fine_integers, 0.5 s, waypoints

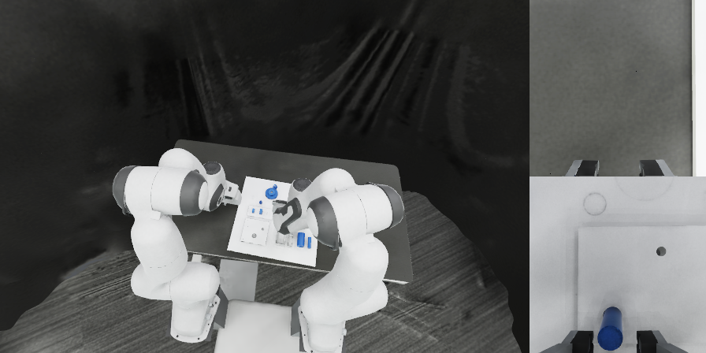R 365 -119 59, -1 0 -100, -9 -100 0, 29. L 402 221 63, 0 0 -100, -9 -100 0, 26. Camera -155 -14 1215, 53 3 -85, 10 -100 2
36544,-11919,5899,31344,-1362,-162,2893,40220,22125,6325,-31347,1370,-32,2551

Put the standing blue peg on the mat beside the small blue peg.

37196,-11598,4973,31404,-1438,-129,2883,40200,22116,6326,-31350,1383,70,2597
